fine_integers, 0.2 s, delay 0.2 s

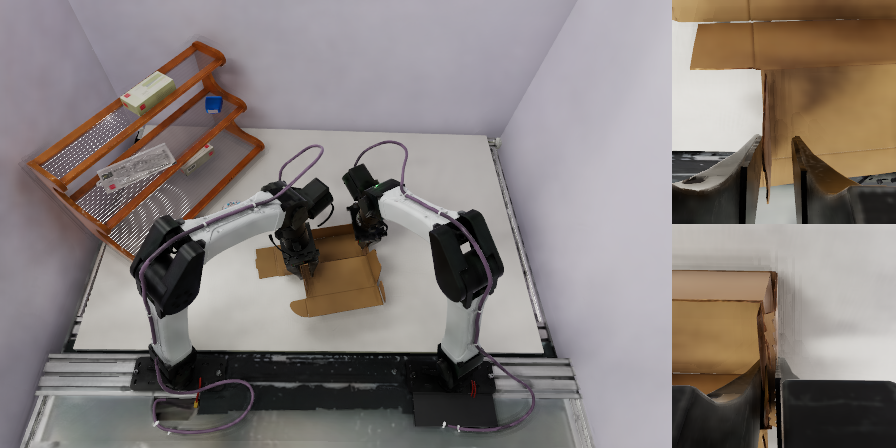R 327 -115 36, 25 6 -97, 21 -98 -1, 7. L 218 33 88, 0 -12 -99, 24 -96 12, 22. Camera -184 1 969, 52 -4 -85, 0 -100 5
32719,-11538,3629,-30662,-3180,-3948,740,21845,3268,8820,29955,3651,-180,2181

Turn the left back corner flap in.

32417,-11830,3588,-30806,-3194,-3765,0,21571,3309,9965,30040,3881,1691,2198
